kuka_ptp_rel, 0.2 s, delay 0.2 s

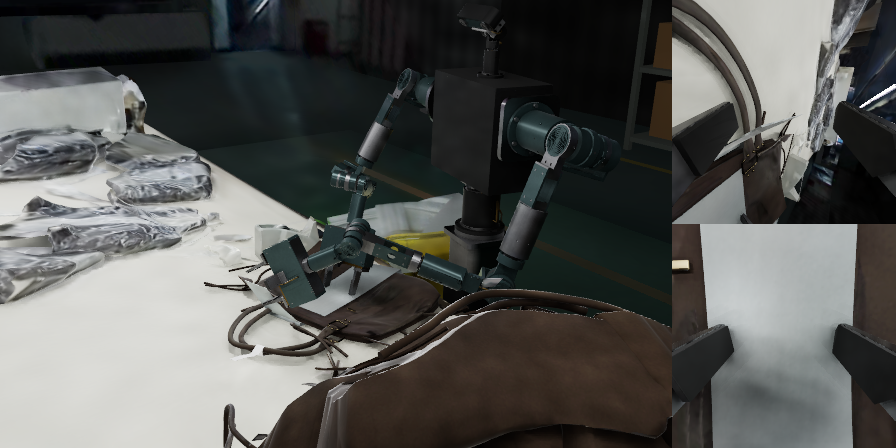R joints -64 84 38 -100 17 92 23, 391 -52 42, 29 18 -94, 53 -85 0, 80. L joints -109 -93 122 -90 -25 51 -70, 642 82 142, 56 -65 -51, 33 -40 86, 80. Camera 1028 1677 894, -32 -88 -34, -94 34 0

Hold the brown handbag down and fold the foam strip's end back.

L: PTP_REL {A1 0.55, A2 -0.35, A3 0.50, A4 -1.85, A5 1.39, A6 1.29, A7 -1.28}
